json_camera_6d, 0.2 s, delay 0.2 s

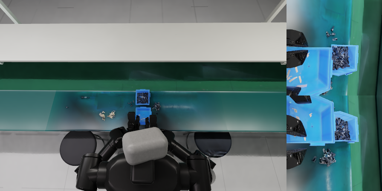R 57 179 1244, -1 -36 93, 100 2 2, 27. L -56 166 1254, 9 -35 93, 99 -2 -10, 5. Camera 1297, -2 -41 -91
{"right": {"position": [0.057, 0.179, 1.244], "rotation": [0.031, -0.933, -0.360, 0.999, 0.024, 0.024], "gripper": 0.027}, "left": {"position": [-0.056, 0.166, 1.254], "rotation": [-0.053, -0.935, -0.351, 0.995, -0.019, -0.101], "gripper": 0.005}}

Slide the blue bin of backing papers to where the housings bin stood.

{"right": {"position": [0.058, 0.172, 1.222], "rotation": [0.031, -0.933, -0.360, 0.999, 0.024, 0.024], "gripper": 0.028}, "left": {"position": [-0.056, 0.166, 1.254], "rotation": [-0.053, -0.934, -0.352, 0.995, -0.019, -0.100], "gripper": 0.000}}
